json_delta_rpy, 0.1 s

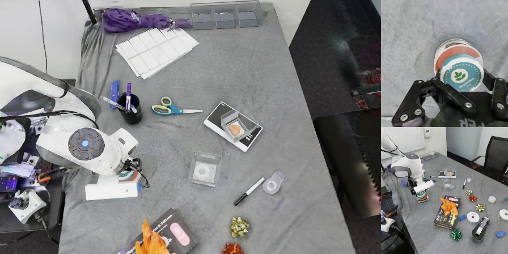R 406 -131 63, -1 15 -99, -100 2 1, 77. Camera 609 -408 894, 3 45 -89, 100 -7 0

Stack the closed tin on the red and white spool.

{"arm": {"grip": 0.42}}
